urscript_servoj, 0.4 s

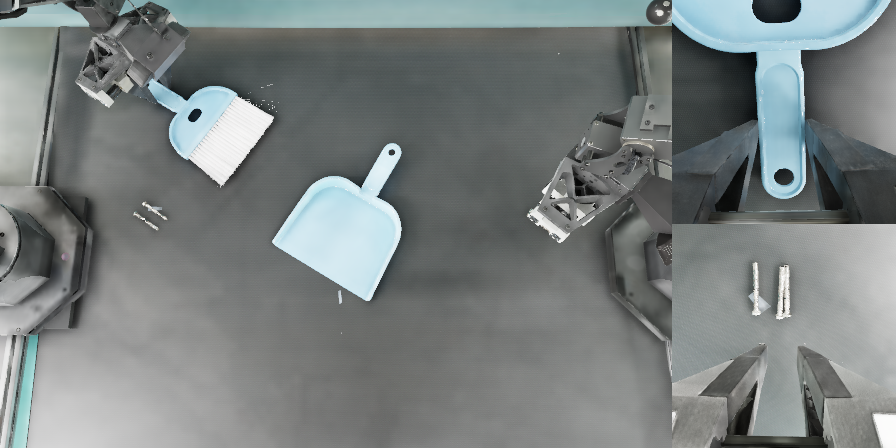R joints -18 -21 51 1 61 -158, 64 -269 96, -1 0 -100, -74 67 0, 15. L joints 64 9 35 -20 51 111, 253 275 23, -17 -22 -96, -83 56 2, 24. Camera -166 -7 806, 27 2 -96, 1 -100 -2
servoj([-0.3215, -0.3673, 0.8862, 0.0224, 1.0664, -2.7509]) # right
rq_move(194) # right
servoj([1.1115, 0.1639, 0.6023, -0.3483, 0.8941, 1.9360]) # left
rq_move(157) # left

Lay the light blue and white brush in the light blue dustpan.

rq_move(195) # right
servoj([0.9885, 0.1202, 0.4275, -0.2623, 1.0925, 1.9213]) # left
rq_move(255) # left
